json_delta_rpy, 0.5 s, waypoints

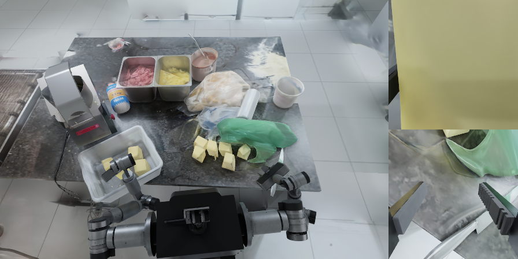R 317 -399 117, 56 1 -83, 48 -82 31, 53. L 396 414 147, 38 24 -89, 63 -78 6, 71. Camera -150 2 1313, 55 -2 -83, -9 -100 -3

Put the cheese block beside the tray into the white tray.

{"right": {"position": {"x": 0.1, "y": 0.0, "z": 0.1}, "grip": 0.56}, "left": {"position": {"x": -21.8, "y": 12.9, "z": -10.6}, "rotation": {"roll": -0.1, "pitch": 1.1, "yaw": 2.0}, "grip": 0.34}}
